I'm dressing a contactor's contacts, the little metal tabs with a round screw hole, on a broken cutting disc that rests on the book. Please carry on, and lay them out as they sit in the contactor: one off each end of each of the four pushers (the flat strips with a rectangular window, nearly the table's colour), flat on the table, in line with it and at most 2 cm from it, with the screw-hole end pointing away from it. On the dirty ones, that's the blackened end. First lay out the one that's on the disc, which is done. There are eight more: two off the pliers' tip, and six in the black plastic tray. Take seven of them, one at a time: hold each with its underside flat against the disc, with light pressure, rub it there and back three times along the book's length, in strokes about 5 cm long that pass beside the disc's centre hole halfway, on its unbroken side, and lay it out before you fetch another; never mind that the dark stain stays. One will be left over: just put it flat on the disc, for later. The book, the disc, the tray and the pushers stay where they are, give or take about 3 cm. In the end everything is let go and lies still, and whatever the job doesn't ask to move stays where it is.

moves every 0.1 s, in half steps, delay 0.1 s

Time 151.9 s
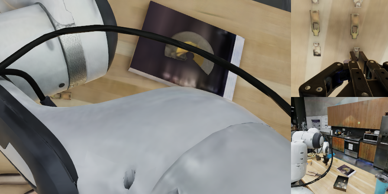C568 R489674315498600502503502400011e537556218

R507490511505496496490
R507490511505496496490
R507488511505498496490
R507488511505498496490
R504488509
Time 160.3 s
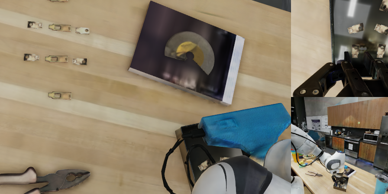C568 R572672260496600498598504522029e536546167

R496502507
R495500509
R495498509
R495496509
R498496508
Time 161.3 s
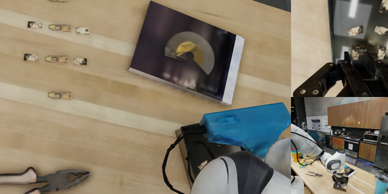C568 R572672261495600498598505520029e536546169

hold
hold
hold
hold
hold
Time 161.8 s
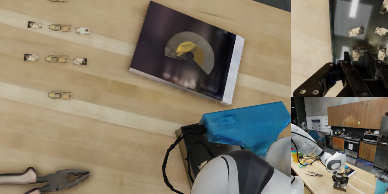C568 R572672262495600498598506521029e536545169

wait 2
R500502500
R500508500
R500514500
R500518500503498499500
R501522503
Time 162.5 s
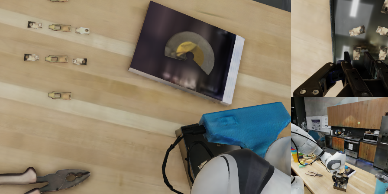C568 R571673261494600497598507521029e536545170

R501522503
R502524501
R500526500
R500526500
R500528500
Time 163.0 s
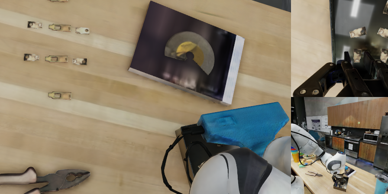C568 R572674262494600497597507521029e537545171

R500528500502500497492
R501528498502500497492
R501528498502500497485
R496530495501500498493
R496530495501500498491
R492532493
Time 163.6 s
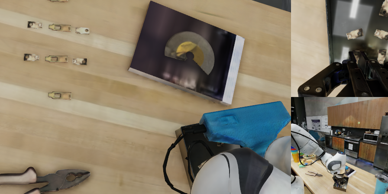C568 R572674262494600499598506521014e537545171

R492532493
R491532492
R492532490498498499487
R492530490498498499487
R492530490498498499488
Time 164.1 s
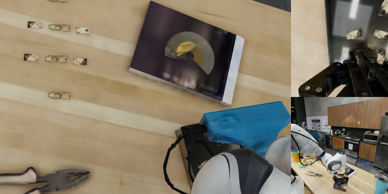C568 R573674263494600499598506521012e537545171

R492530490
R492530490
R492530490
R492530490
R492530490
R492530490
R492530490
R492528490
R492526490
R492524490
R500500500500500500490
hold
R500498500
R501496498
R499494497
R499494497
R499494497
R499494497
R499494497
R499494497
R499494497
R499494497
R499494497
R499494497
R499476497500498500490
R499458497500496500490
R498420520501482498490
R499386541502468497490
R497392591503448495490
R494416631505434491490
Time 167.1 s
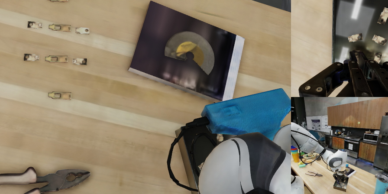C568 R571667267493600498595508530011e538545172

R490452662503420490490
R486486680500412493490
R485504694497408493490
R489512703499408495490
R490512701500416496490
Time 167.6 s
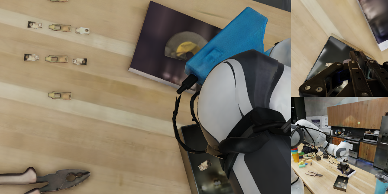C568 R568658297497600500563502577011e547546189

R490512694500424496490
R492518658501440494490
R495522622501454494490
R499526576500472493490
R500524544500484493490
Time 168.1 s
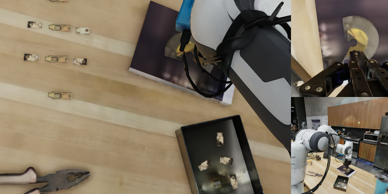C568 R566665324496600500531501595011e559552212

R501514522500492493490
R502506513501494491490
R503500511503496490490
R503498511503496490490
R502498513503496490490
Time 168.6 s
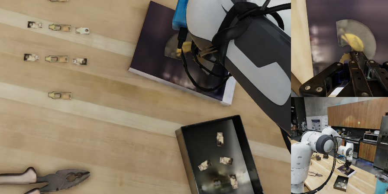C568 R566669325496600498529503596011e561555217

R503500511503498490490
R503500511503498490490
R505500512505498491490
R505500512505498491490
R507502511503498490490
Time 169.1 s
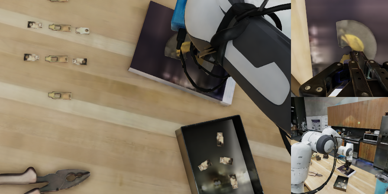C568 R566669326496600498529503596011e561555218

R512504507503498490490
R518504506503498490490
R524504503503498490490
R531504500503498490490
R532504498502498492490
R532504498502498492490
